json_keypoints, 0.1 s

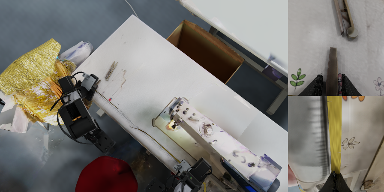R 166 -284 25, 25 -28 -93, 96 0 26, 2. L 181 406 16, 71 5 -70, 7 -100 0, 24. Camera -8 -98 1341, 23 20 -95, 65 -76 0
{"right": {"points": [135.3, -250.8, 136.3, 155.3, -283.9, 22.3, 176.1, -283.9, 28.0]}, "left": {"points": [95.6, 400.1, 99.9, 182.9, 384.0, 16.2, 179.7, 427.8, 16.1]}}

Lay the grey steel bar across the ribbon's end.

{"right": {"points": [135.3, -250.8, 136.3, 156.0, -283.9, 22.4, 175.3, -284.0, 27.7]}, "left": {"points": [95.6, 400.0, 101.9, 182.2, 384.0, 17.5, 179.0, 427.6, 17.3]}}
